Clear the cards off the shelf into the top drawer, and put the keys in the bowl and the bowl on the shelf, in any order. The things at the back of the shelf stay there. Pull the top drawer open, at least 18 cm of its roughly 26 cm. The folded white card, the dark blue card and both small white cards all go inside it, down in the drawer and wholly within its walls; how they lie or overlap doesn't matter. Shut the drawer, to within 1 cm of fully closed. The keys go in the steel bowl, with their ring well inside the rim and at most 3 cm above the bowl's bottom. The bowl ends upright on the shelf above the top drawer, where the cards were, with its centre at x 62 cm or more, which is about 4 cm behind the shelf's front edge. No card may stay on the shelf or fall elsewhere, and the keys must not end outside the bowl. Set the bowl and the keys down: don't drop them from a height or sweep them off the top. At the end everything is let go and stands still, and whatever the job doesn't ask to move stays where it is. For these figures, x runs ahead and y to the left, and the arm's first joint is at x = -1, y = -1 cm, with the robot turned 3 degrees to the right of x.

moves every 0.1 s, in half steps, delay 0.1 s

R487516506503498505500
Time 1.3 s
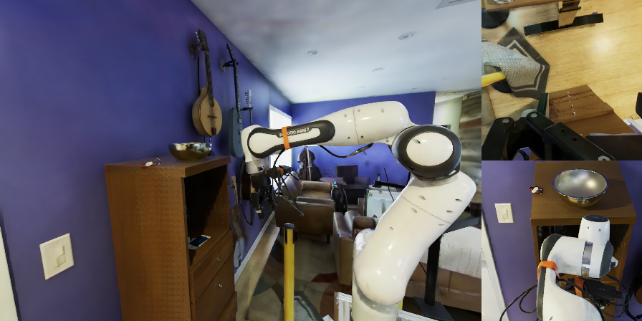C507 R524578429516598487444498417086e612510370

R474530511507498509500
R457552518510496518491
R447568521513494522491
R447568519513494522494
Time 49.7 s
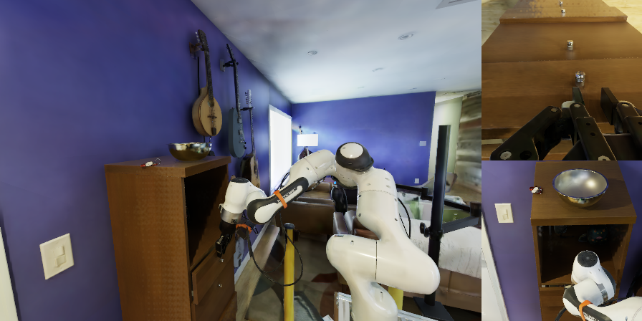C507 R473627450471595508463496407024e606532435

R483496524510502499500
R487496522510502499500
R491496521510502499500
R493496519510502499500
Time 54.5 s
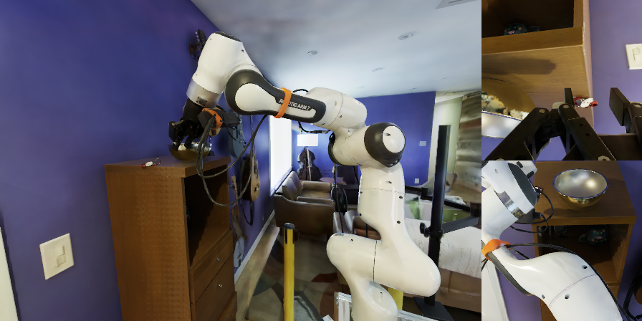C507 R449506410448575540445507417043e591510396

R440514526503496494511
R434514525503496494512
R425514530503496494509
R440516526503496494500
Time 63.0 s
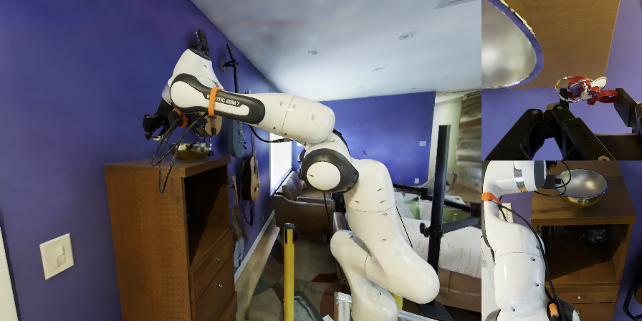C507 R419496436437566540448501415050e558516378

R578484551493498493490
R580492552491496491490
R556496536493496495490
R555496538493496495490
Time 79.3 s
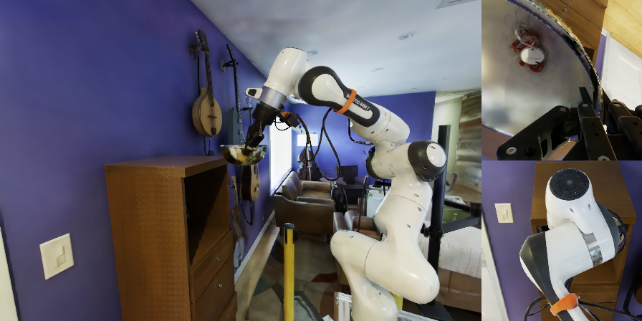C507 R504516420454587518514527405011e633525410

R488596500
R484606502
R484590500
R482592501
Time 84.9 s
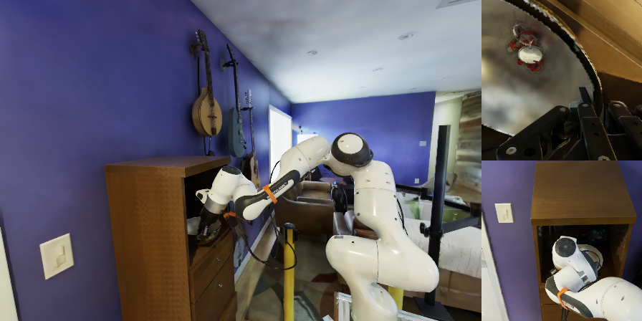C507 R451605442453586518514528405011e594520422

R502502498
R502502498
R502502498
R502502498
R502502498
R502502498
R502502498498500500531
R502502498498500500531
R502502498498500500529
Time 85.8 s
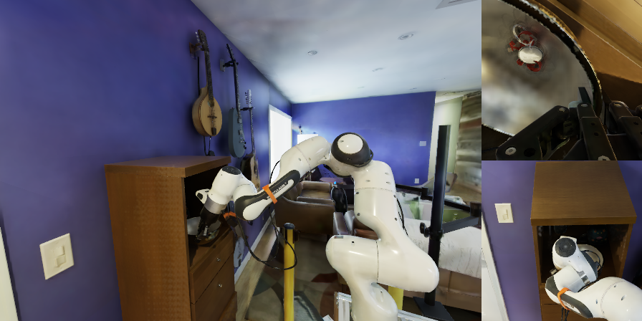C507 R451606443453587518514527405022e594520422

R499498494498498500520
R497494492500498502510
R497494494
R497494494
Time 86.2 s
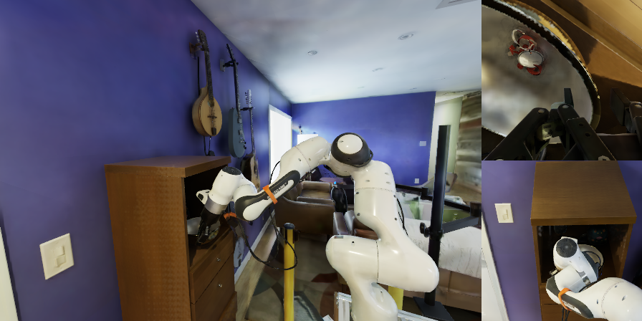C507 R451606443453587518514527405042e594520422

R499494496
R499496496
hold
hold
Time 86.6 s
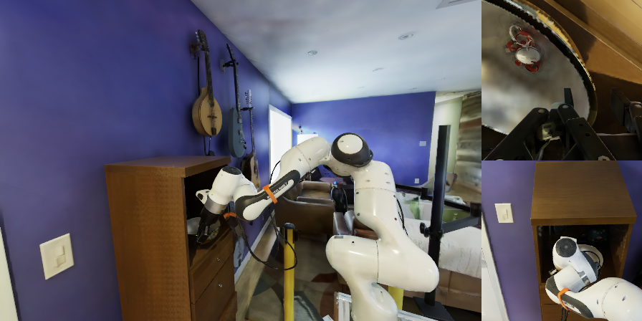C507 R451606442453586517515527405042e594521423

hold
R512480500
R523460495
R557440484
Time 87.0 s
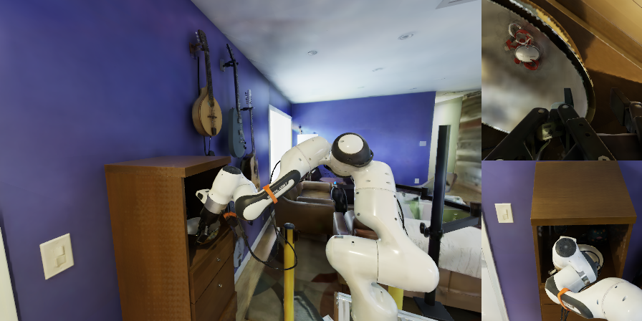C507 R451604441452586517515527405042e596521422

R584430476
R597444469
R595462469
R583480469
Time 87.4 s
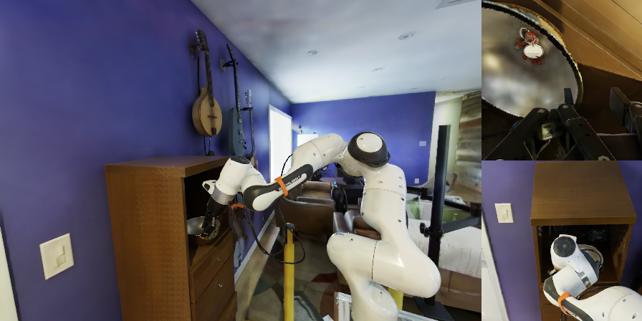C507 R462593438452586519514529405042e609521421

R571492472
R556498478
R545500482
R538502487
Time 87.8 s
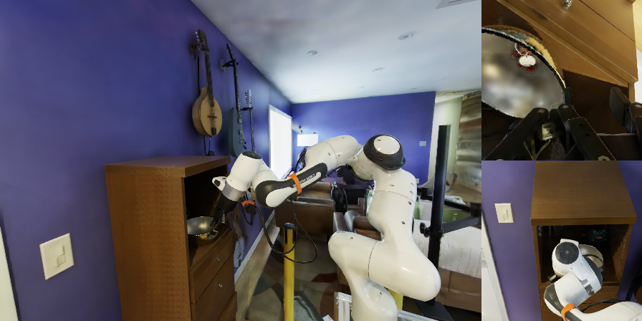C507 R470591434452586517514527405042e619524421

R534504491
R531504492
R529504494
R529504494
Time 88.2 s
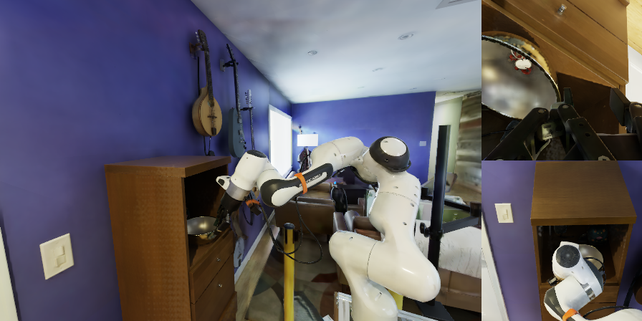C507 R473590432451586517515527405042e623526421

R527504496
R522506499
R516508500
R514510502
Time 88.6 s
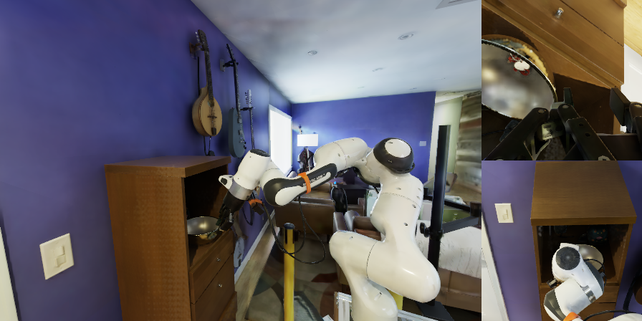C507 R475589431451586517515527405042e625527421

R510512503
R510512503
R509510505
R507508505
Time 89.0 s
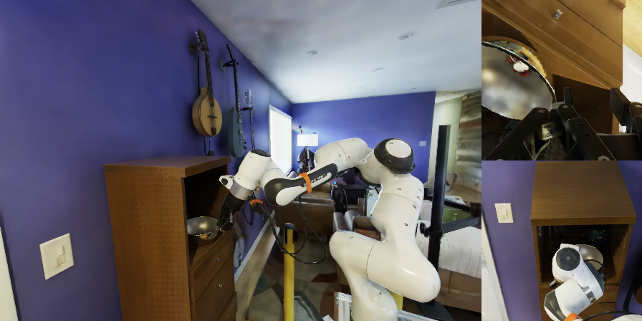C507 R476589431452586517515527405042e626528421

R506506503
hold
hold
hold
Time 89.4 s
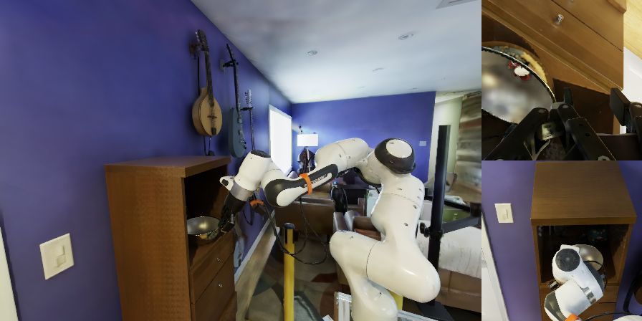C507 R477590432453586517515527405042e626528421

hold
hold
hold
hold
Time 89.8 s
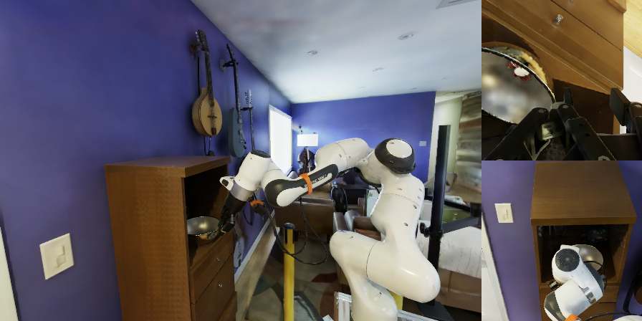C507 R477590432453586518514527405042e626528421

hold
hold
hold
hold
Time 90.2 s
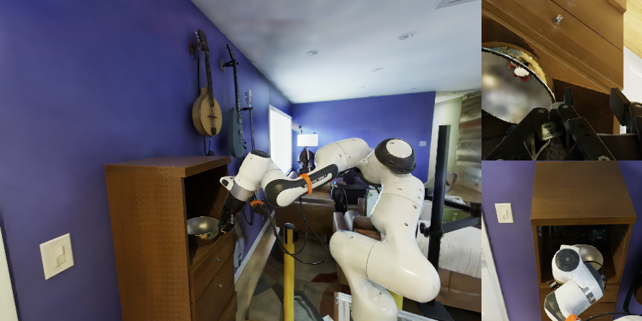C507 R477590432453586518514527405042e626528421

hold
hold
hold
hold
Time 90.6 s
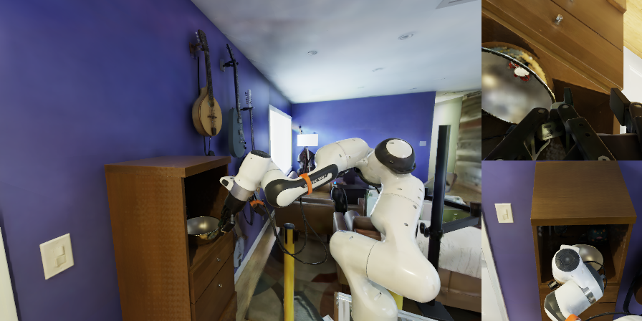C507 R477590432453586518514527405042e626528421

hold
hold
hold
hold
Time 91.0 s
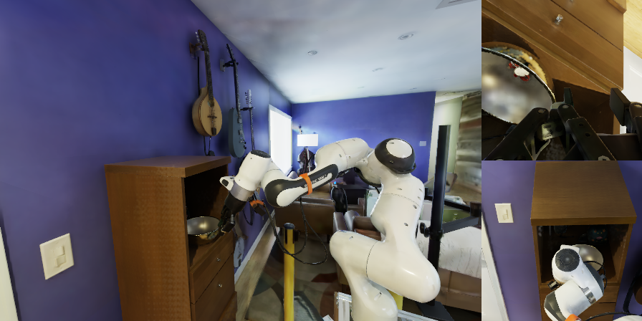C507 R477590432453586518514527405042e626528421

done
